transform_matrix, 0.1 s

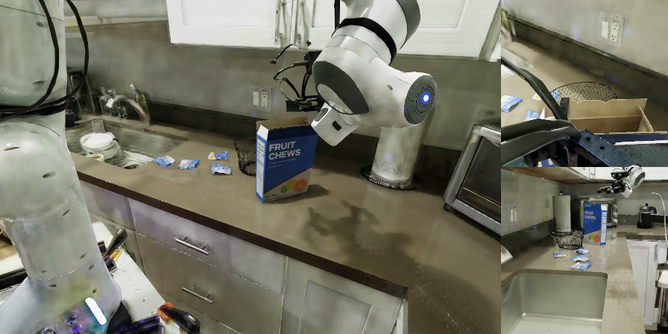R 573 -92 325, 44 87 -24, 90 -44 4, 88. Camera -20 -494 498, 63 63 -46, 71 -70 1
matrix: 0.071 0.897 0.436 0.573 0.230 -0.440 0.868 -0.092 0.971 0.038 -0.237 0.325; gripper: 0.088

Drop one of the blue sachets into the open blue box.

matrix: 0.115 0.905 0.409 0.566 0.241 -0.425 0.873 -0.088 0.964 -0.002 -0.267 0.324; gripper: 0.087
